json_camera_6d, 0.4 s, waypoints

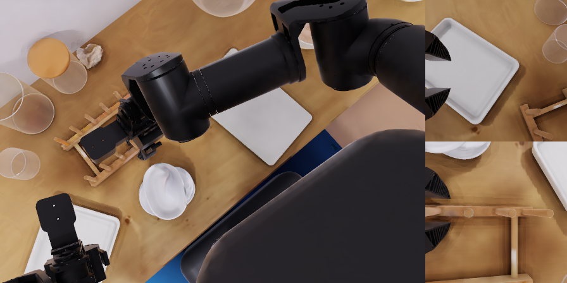R -167 12 876, -23 36 90, -63 -76 14, 31. L -256 216 733, -32 10 94, 91 -25 34, 36. Camera 887, 0 -15 -99
{"right": {"position": [-0.167, 0.012, 0.876], "rotation": [-0.742, 0.536, -0.403, -0.630, -0.764, 0.142], "gripper": 0.031}, "left": {"position": [-0.256, 0.216, 0.733], "rotation": [-0.272, -0.962, 0.008, 0.906, -0.254, 0.338], "gripper": 0.036}}

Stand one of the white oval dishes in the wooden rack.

{"right": {"position": [-0.163, 0.010, 0.865], "rotation": [-0.745, 0.534, -0.401, -0.628, -0.763, 0.153], "gripper": 0.033}, "left": {"position": [-0.256, 0.216, 0.733], "rotation": [-0.271, -0.962, 0.006, 0.906, -0.253, 0.338], "gripper": 0.036}}
